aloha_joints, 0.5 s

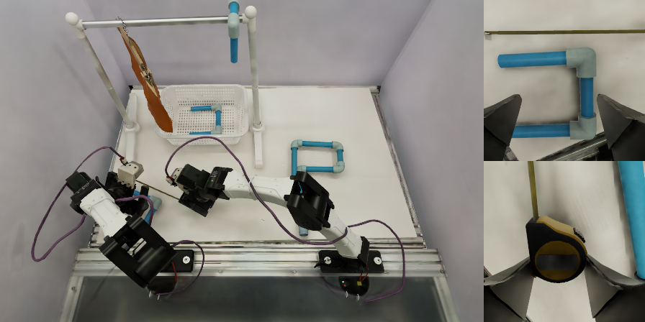R joints 70 132 109 -41 2 3, 184 182 50, 18 39 -90, 91 -41 0, 54. L joints 50 65 41 -54 36 69, 181 406 91, 55 -25 -79, -40 -92 1, 86. Camera -164 49 967, 49 0 -87, 0 -100 0
[0.866, 1.133, 0.710, -0.937, 0.632, 1.204, 0.99, 1.216, 2.305, 1.911, -0.724, 0.040, 0.056, 0.63]

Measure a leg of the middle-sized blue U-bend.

[0.866, 1.133, 0.710, -0.937, 0.632, 1.204, 1.00, 1.219, 2.326, 1.855, -0.644, 0.025, 0.017, 0.35]
